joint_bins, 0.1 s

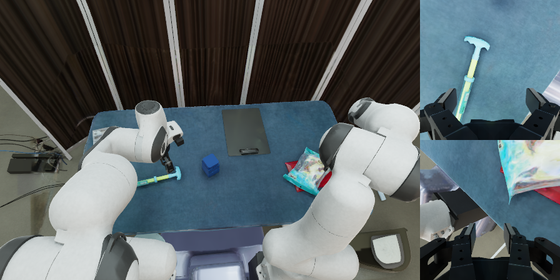R joints -13 16 -31 -118 10 94 -130, 316 -517 179, -40 46 -79, 44 -66 -61, 36. L joints -6 -27 -2 -156 -1 128 6, 364 200 231, -1 0 -100, -85 -52 0, 85. Camera -118 39 1098, 56 -2 -83, -3 -100 1

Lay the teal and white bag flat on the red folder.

done
